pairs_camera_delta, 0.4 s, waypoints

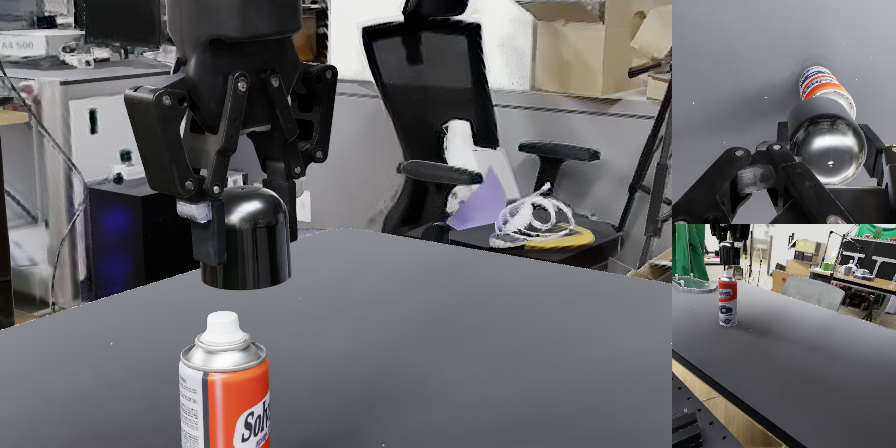R -52 7 598, 3 96 26, -67 21 -71, 52. Camera 355, 0 -97 -23

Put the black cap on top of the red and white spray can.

position x=-14 y=+3 z=-7 rotation rx=-1.8 ry=-0.1 rz=+1.7 grip=-40
